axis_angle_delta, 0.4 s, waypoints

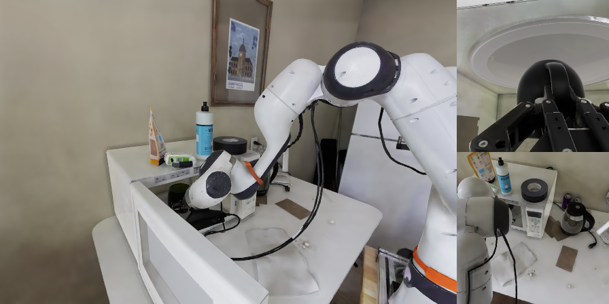R 724 113 119, 73 -29 -62, 37 93 1, 19. Camera 193 550 544, 57 -77 -28, -79 -61 4

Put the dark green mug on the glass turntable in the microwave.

position: -0.2 -0.1 0.1; rotation: -0.54 0.58 -0.61 0.6; gripper: 4.6
